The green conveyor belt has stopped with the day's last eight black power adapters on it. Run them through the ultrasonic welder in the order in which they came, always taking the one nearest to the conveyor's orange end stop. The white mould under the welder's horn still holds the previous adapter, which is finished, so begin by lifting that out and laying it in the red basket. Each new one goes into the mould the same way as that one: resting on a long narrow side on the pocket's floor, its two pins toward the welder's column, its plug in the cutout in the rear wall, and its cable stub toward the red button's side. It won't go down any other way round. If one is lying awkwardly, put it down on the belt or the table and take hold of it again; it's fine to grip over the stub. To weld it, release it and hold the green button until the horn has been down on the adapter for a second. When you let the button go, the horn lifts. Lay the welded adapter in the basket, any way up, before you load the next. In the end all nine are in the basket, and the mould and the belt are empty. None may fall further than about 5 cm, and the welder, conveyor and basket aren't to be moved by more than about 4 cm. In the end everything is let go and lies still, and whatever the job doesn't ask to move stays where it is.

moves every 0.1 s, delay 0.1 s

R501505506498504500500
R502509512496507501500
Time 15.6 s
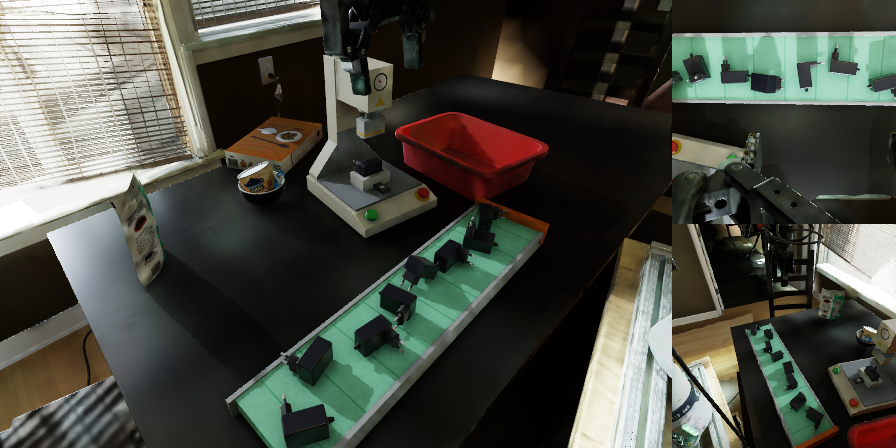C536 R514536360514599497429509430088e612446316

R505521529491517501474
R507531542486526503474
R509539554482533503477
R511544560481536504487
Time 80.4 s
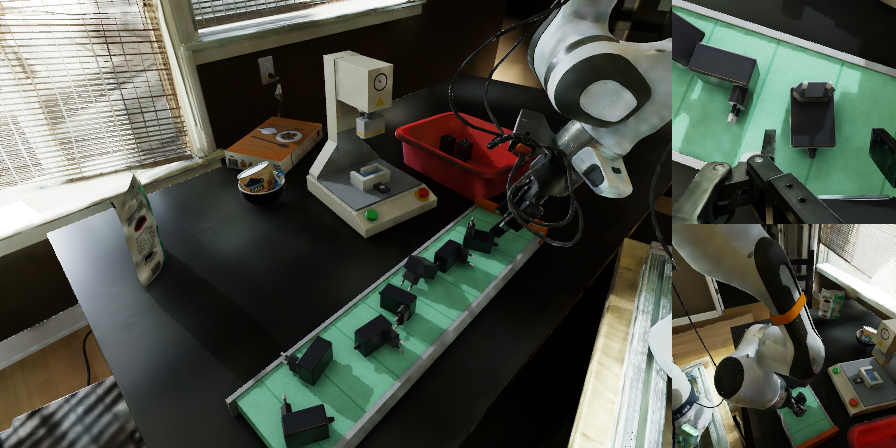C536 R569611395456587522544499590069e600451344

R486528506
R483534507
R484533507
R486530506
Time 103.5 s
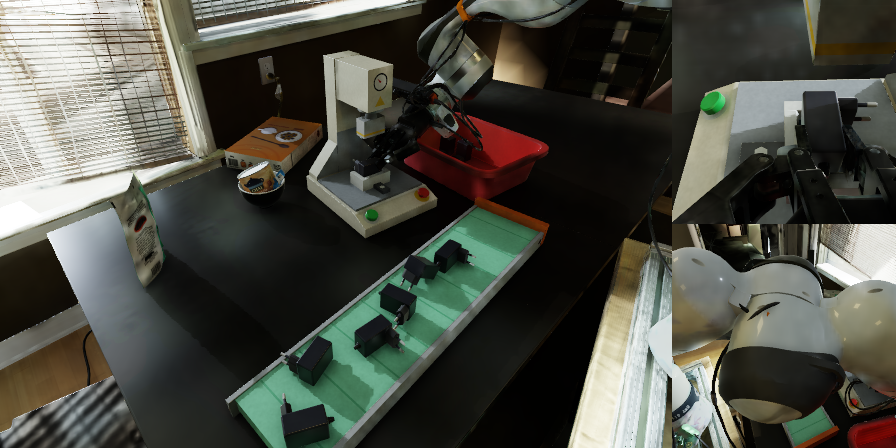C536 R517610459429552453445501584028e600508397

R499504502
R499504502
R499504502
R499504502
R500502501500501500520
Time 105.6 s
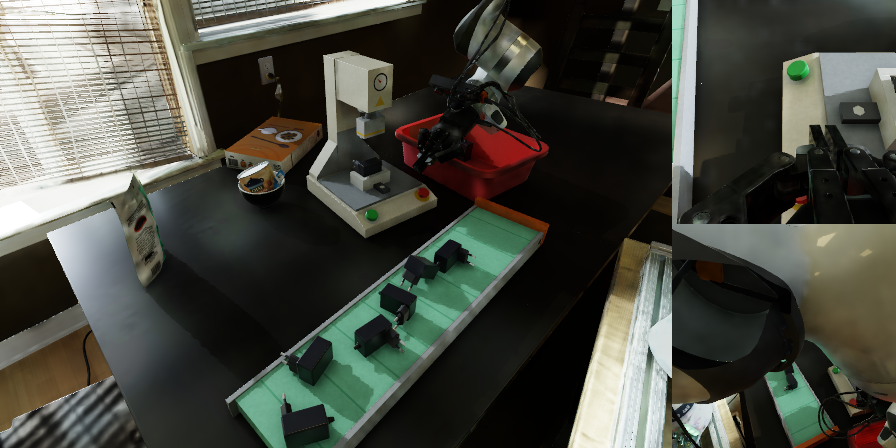C536 R540608439434561456444500583000e607484387

R456513425513502480500
R448514450514502478500
R446513469513503478500
R458510485510504483500
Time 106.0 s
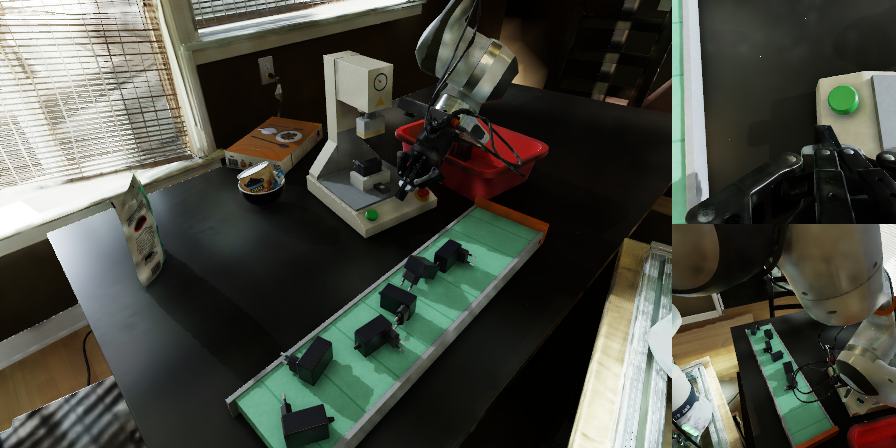C536 R520616423451581468443498582000e594474378

R472511494507503486500
R491513501503503491500
R502517507500504494500
R506521509498504497500
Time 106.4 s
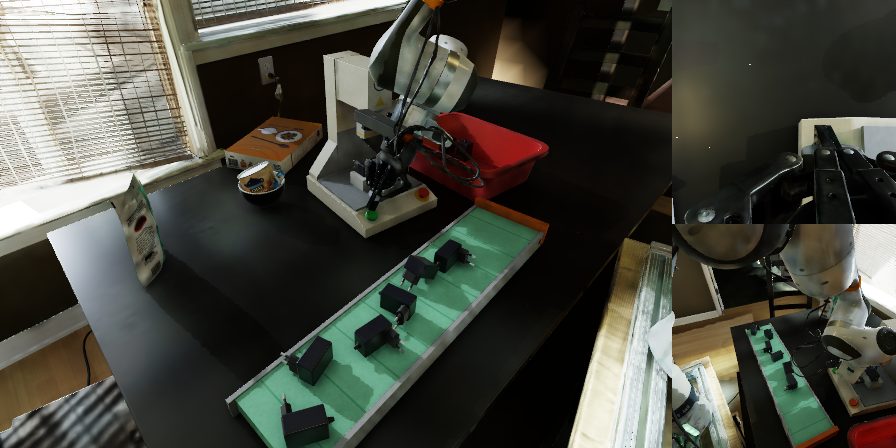C536 R513619422457587474443497582000e586475376

R506524509497503498500
R504522506497503498500
R502518504497502499500
R503514502497502498500
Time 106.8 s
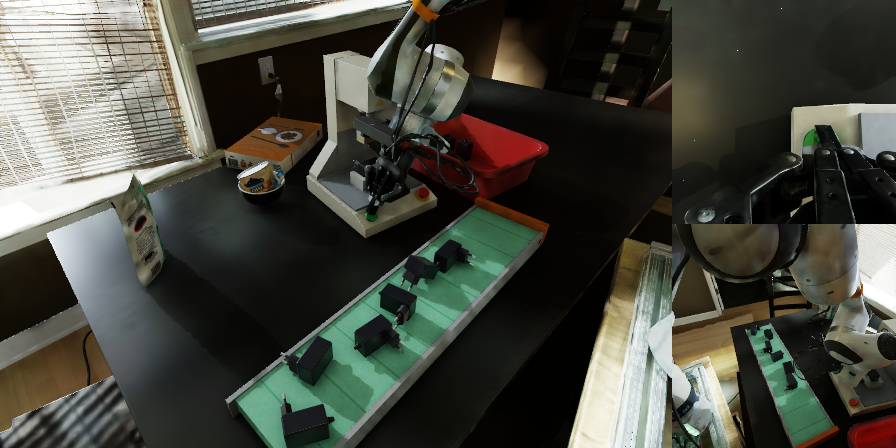C536 R513623424458587474444497583000e585478378

R504511502498502498500
R504511502498502498500
R504511502498503498500
R504511502498503499500
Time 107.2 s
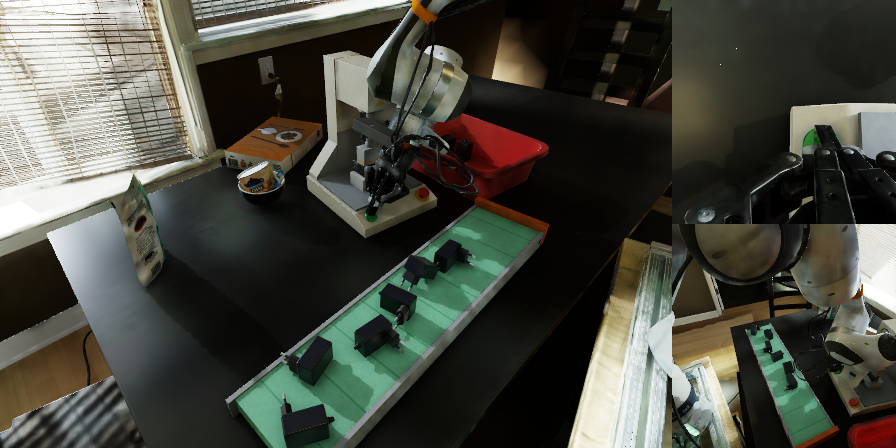C536 R513623424458587474443497582000e585478378

R504511502498503499500
R504511502498503499500
R504511502498503499500
R504511502498503499500
R504511501498503499500
R504511502498503499500
R504511502498503499500
R504511502498503499500
R504511501498503499500
R504511501498503499500
R504511501498503499500
R504511501498503499500
R504511502498503499500
R504511502498503499500
R504511501498503499500
R504511501498503499500
R504511502498503499500
R504511502498503499500
R505507500498503499500
R506502498498503499500
R510490495497503499500
R514478491497503500500
R528465488492503505500
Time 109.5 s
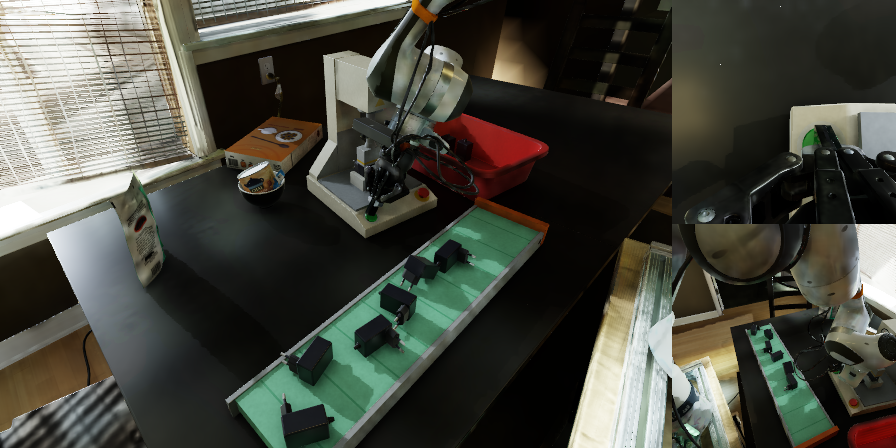C536 R513621424457587474443497582000e588477378

R543455485488504510500
R564449489484504516540
R579448494483503521540
R576453516486502519540
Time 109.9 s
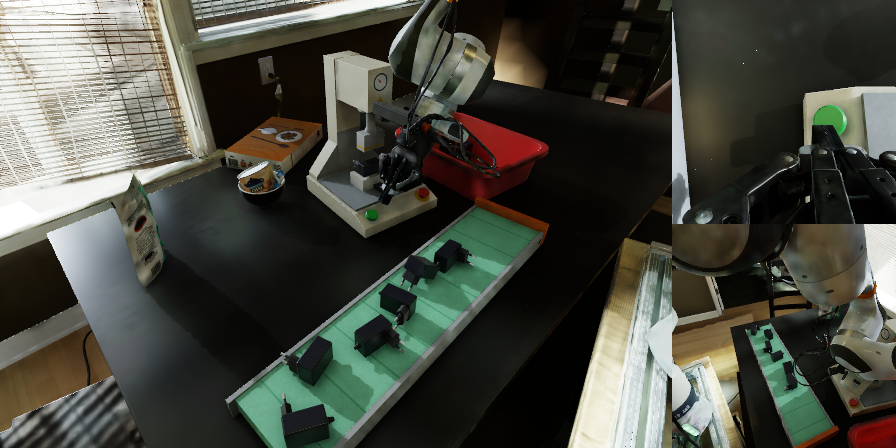C536 R530611426447577464445501583016e597473378

R566459536489502517540
R538468555493501512540
R515476567494499509533
R483489568495498506524
